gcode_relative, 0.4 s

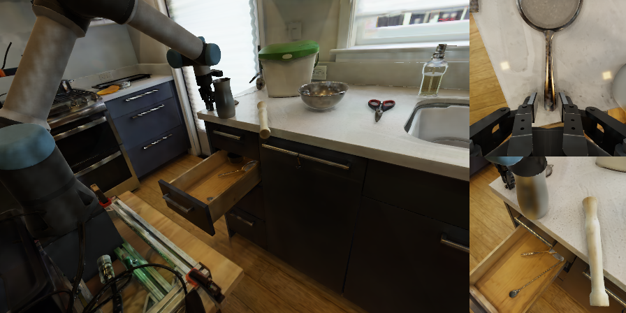R 703 206 23, 1 1 -100, -26 -96 -1, 28. Camera -5 -643 367, 60 62 -51, 65 -74 -14

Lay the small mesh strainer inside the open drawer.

G91 G1 X0.3 Y0.3 Z0.0 A-0.1 B0.1 C0.1 S15.1
